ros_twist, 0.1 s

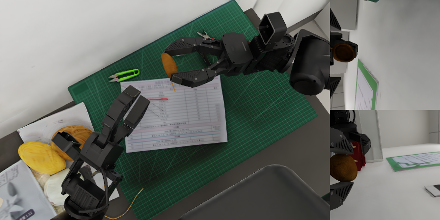R 386 -91 273, 27 95 16, 96 -25 -13, 55. L 366 -7 257, 45 -88 14, 3 17 98, 85. Camera 166 48 909, 21 -12 -97, -49 -87 0

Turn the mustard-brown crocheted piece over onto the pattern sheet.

right_twist: {linear: {x: 0.013, y: -0.004, z: 0.021}, angular: {x: 0.11, y: 0.06, z: -0.05}}
right_gripper: {position: 0.015}
left_twist: {linear: {x: -0.009, y: -0.033, z: -0.001}, angular: {x: -0.10, y: 0.05, z: -0.03}}
left_gripper: {position: 0.084}
